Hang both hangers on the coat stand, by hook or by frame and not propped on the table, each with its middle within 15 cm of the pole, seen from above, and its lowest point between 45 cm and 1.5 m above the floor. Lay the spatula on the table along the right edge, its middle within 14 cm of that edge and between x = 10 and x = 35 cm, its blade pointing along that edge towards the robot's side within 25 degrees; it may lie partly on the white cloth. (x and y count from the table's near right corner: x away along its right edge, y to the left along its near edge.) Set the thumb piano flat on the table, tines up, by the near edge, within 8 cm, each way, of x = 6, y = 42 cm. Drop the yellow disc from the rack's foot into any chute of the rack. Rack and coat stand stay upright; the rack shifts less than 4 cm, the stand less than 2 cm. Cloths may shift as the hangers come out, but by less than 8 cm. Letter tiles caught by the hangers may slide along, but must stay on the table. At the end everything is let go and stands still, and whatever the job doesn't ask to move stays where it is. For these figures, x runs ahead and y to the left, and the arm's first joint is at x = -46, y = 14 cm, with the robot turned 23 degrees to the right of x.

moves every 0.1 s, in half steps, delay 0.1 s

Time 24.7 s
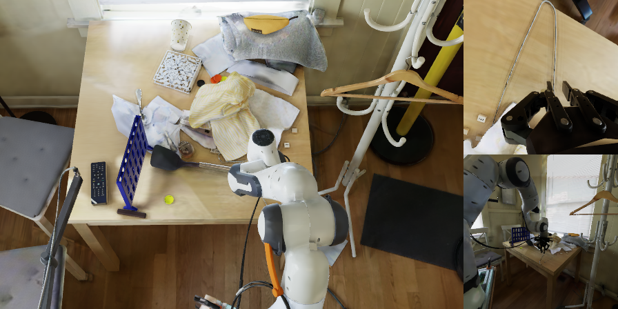C563 R523951446500600500411500455026e542810358

R501498496
R501498496
R501498496
R501498496
R501498496
R501510496
R501520496
R503528494500502500500
R503528497
R503528500501502501494
R504526504503502500494
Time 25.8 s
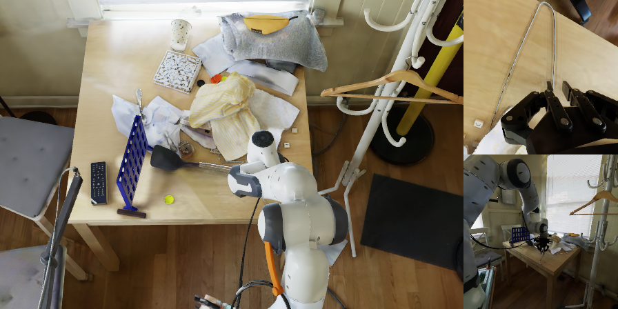C563 R523954445500600498410499456025e542811359

R505522507504500501495
R503522508
R502524510
R502520510
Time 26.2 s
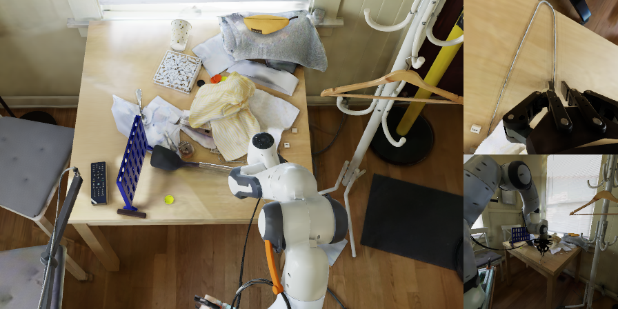C563 R523956444499600498410499456020e543812360

R503516511
R503512511
R503508511
R503506511
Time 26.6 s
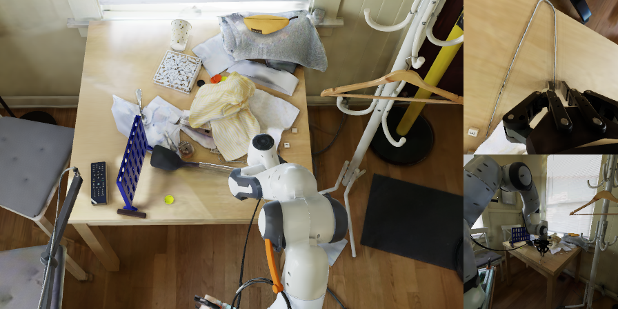C563 R523957444499600498410499456020e543813361

R503506511
R503506508
R500506506
R499504504
